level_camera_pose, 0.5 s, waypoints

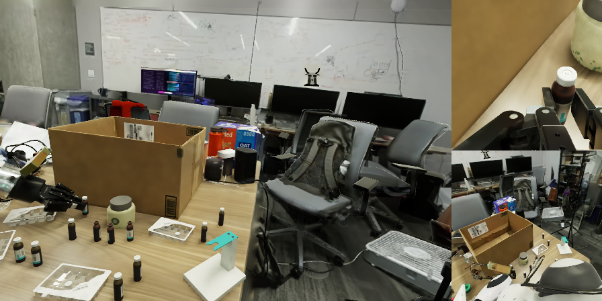R -429 400 643, 77 50 39, 43 4 -90, 17. Camera 449, 2 27 96, 100 -9 0
R393600411577550539543504410017

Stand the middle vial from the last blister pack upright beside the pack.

R391602411579547540545500411000
